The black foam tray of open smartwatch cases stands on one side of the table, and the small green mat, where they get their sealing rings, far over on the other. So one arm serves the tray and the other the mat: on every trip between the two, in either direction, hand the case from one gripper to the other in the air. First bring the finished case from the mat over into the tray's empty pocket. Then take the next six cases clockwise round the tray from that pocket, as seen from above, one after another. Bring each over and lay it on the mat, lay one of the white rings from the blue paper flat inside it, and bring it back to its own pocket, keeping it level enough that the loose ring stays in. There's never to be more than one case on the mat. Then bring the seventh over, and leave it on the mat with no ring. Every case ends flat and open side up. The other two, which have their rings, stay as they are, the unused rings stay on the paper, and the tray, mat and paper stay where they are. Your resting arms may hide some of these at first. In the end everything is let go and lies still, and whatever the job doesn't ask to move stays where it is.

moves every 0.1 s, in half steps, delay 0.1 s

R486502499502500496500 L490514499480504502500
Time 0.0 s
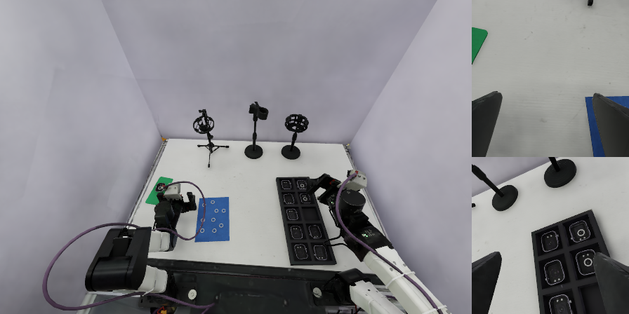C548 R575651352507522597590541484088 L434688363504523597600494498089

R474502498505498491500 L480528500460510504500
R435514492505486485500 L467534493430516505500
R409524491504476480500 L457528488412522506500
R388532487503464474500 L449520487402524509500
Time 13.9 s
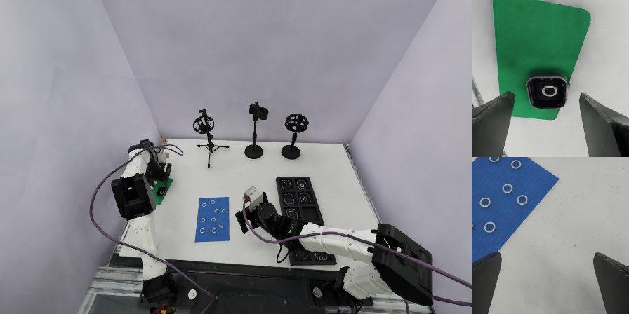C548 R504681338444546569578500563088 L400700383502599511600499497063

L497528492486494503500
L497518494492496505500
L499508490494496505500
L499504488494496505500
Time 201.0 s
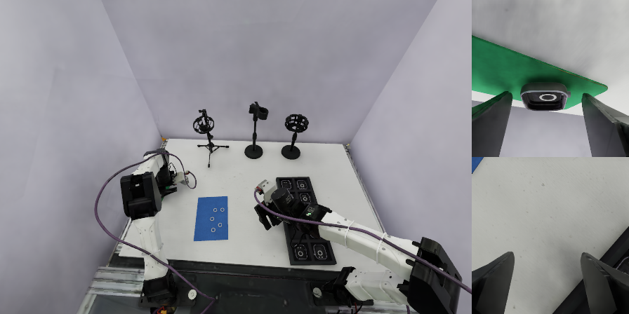C548 R524679334456572554577500563063 L398704375485599493535499406068

L502496504
L502496504
L502496502
L502496502
L500496502
L500496504
L500496502
L500496502
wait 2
L500498502502500500460
L500498500502500500460
L500498500502500500460
L502498498500500500460
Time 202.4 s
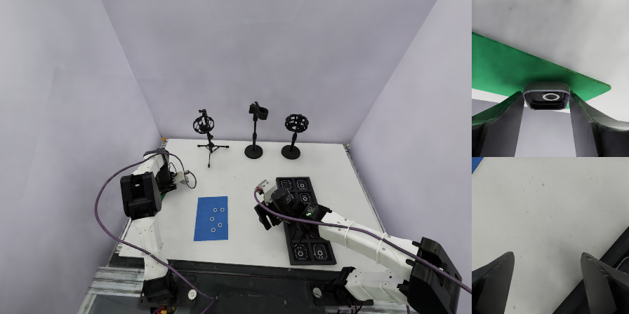C548 R524679334456572554577500563063 L398704375485599493535499406043

L502498498500500500460
L502498500500500500460
L502470498
L502442496
L517422486500478500490
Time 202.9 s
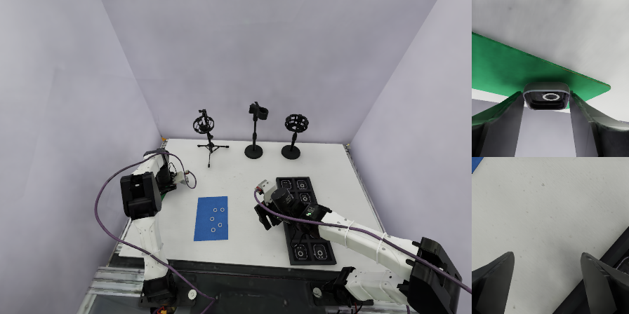C548 R524679334456572554577500563063 L398704374485599492535498406043

L530408479500454500490
L579424466502426500490
L622448454500408498490
L664476446496400496490
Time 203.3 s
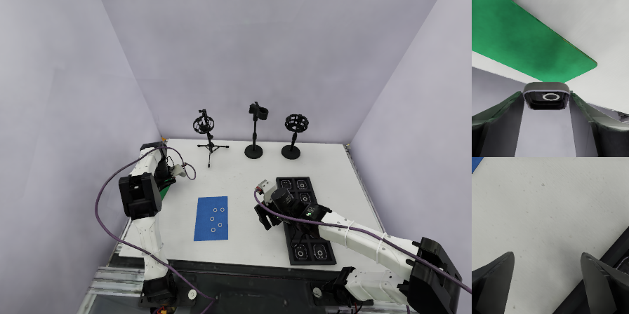C548 R524679334456572554577500563063 L402694373486599491559501419043

L682486448496396496490
L674488453498390498490
L663490456498386498490
L653488463500386498490
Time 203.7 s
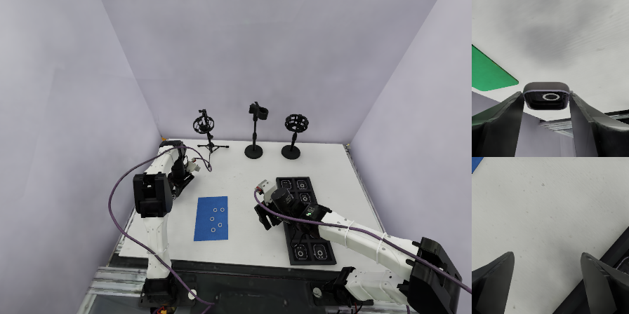C548 R524679334456572554577500563063 L428694367492599485588500453043

L652486469502386498490
R483498508502504502500 L654482469502388498490
R467498517504508504500 L656478467500388496490
R440500522502508504500 L658472469502388496490
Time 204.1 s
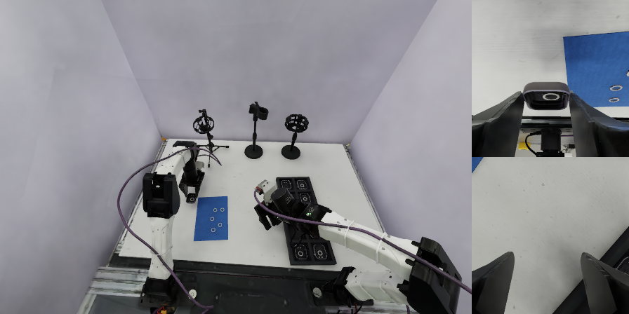C548 R524680334457573553578500563063 L448694363499598482600501502043

R414494526505508506500 L661470477506388495490
R406488525507504505500 L668470476506390497490
R412488522507504505500 L674472475504392498490
R429486519507502505500 L666474472504414496490
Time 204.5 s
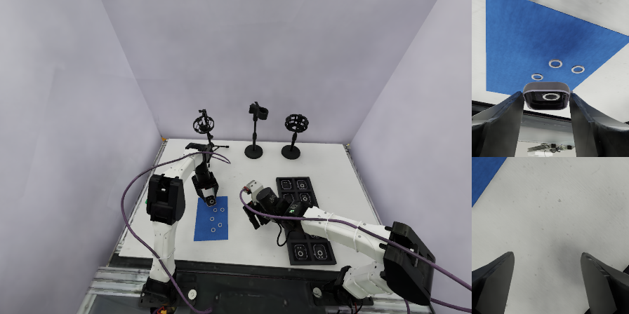C548 R511683336457574552577500564063 L471691358506599485587502549043

R439484518507502505500 L656478467504436496490
R450488523507502507500 L625482462504466496490
R456492528507502507500 L600484458504490496490
R465500533507504505500 L566488458502504496490
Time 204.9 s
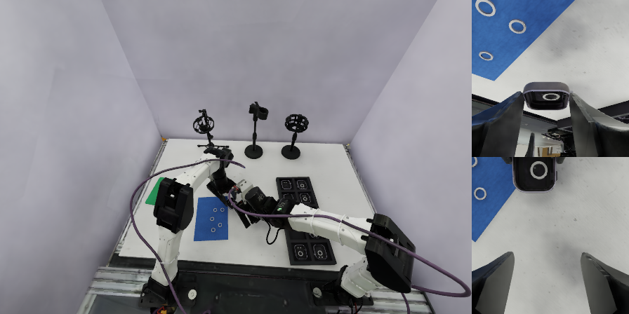C548 R504683338456573552576500565063 L491690352508599487575502566043

R467502533506504503500 L544488460502508496490
R473498533506504503500 L523488472502506496490
R477496530506504503500 L516486482502504496490
R484492526506504503500 L513486493504502496490
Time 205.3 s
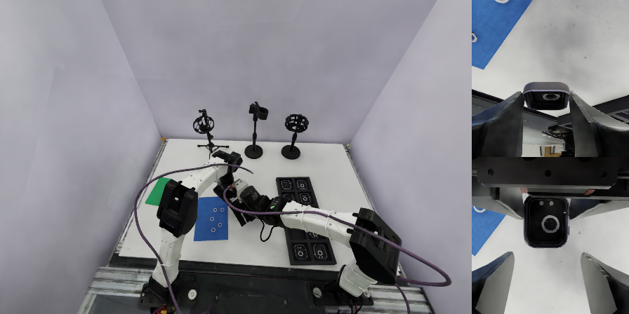C548 R501687341456574551576500565063 L495690348508599486577503564043

R486490523506504503500 L511488493504502496490
R490488519506504503500 L511488493504502496490
R490486517506504503500 L511488493504502496490
R491484515506504503500 L511488493
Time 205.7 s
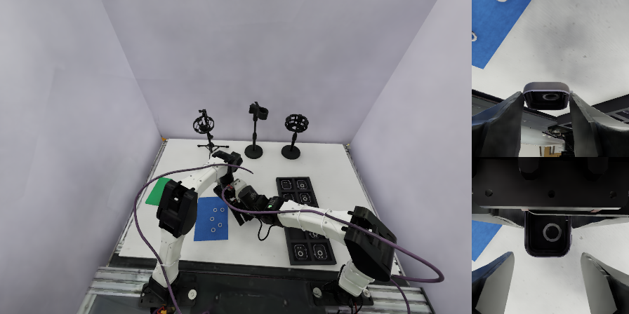C548 R500687341456574551576500565063 L495689347508599487577502564043

R491484515506504503500 L510492495
R493484515506504503500 L506498497
R493484515506504503500
R493486515504504504500 L498504500
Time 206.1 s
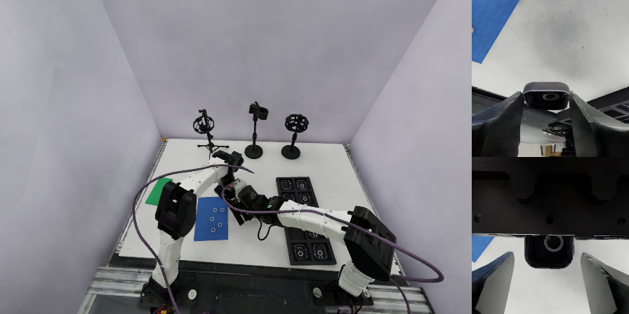C548 R500686342456573552577500564063 L496687346509599488578500563043

R495492511 L498504500
R498498504
hold
R504502500
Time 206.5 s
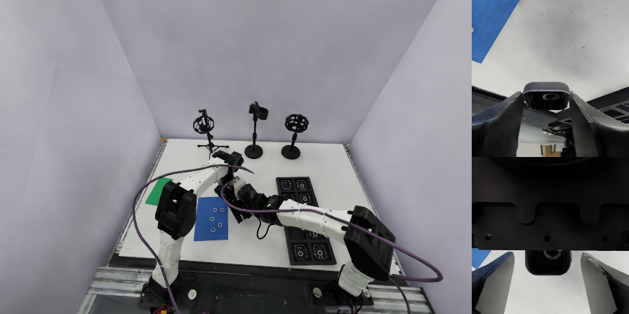C548 R499685343456572554577500564063 L496688346509599488578501563043

R504504498
R502504498
R504504498
R502502498
R502502498
R502504498
R504502498
R502502498
R502504498
R502502498
R502502498
R502504498
R502502498
hold
R502502498500498498460
R502502498500498498460
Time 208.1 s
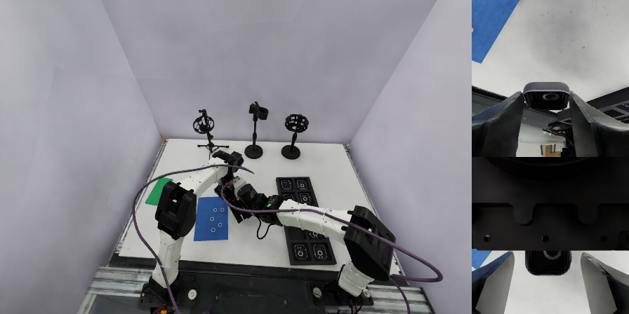C548 R499685343456572554578500563053 L496688346509599488578501563043

R502502500500498498460
R502502498500498498460
R502502498500498498460
R502502498500500498460
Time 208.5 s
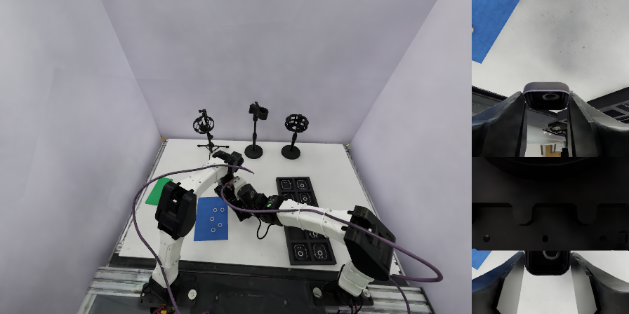C548 R499685343456572554578500563043 L496688346509599488578501563043

L500502500498500500528
L500500500498500500528
L500500500500500500526
hold
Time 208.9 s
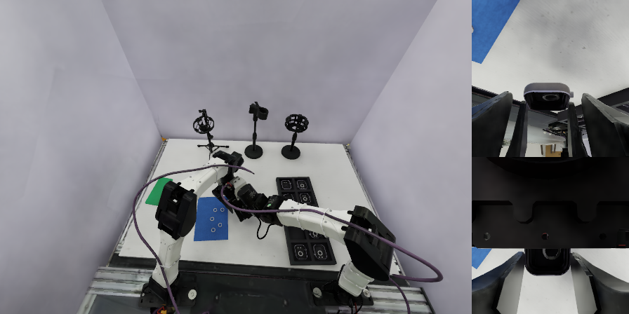C548 R499685343456572554578500563043 L496688346509599487578501563070

R519498488500504502490 L488476505498506500500
R538498476502510502490 L475460508496510500500
R594498457500530500490 L442458524500512500500
R634478449504550502490 L409466533502512498500
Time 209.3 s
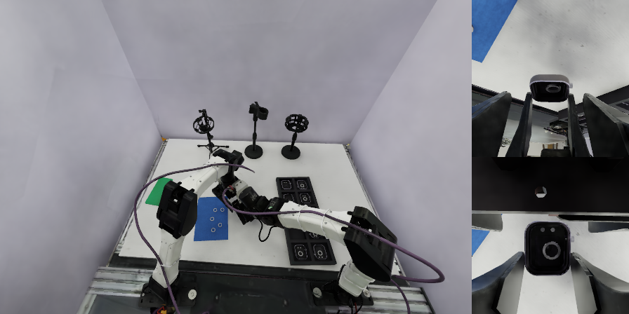C548 R506691339461576552579498561043 L496685348510599488579500561070

R670462446506572501490 L386480525500506500500
R691462444508584499490 L383482517500502500500
R693472441506586497490 L406484501500500502500
R693484437503584494490 L427476493502498502500
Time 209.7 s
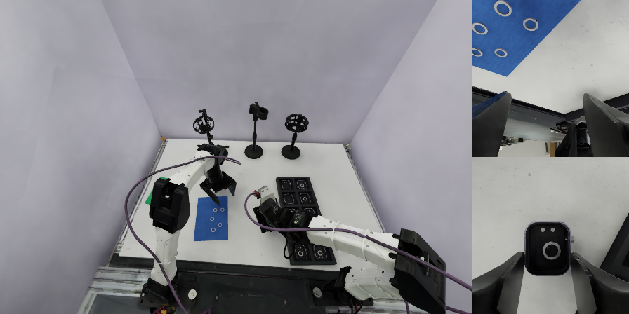C548 R530685329479574564594497534043 L480686353510598485578501563070

R656482453506570501490 L457470492
R624478470511558511490 L473470495
R589496483509540509490 L483474494
R567516490507528505490 L485478493
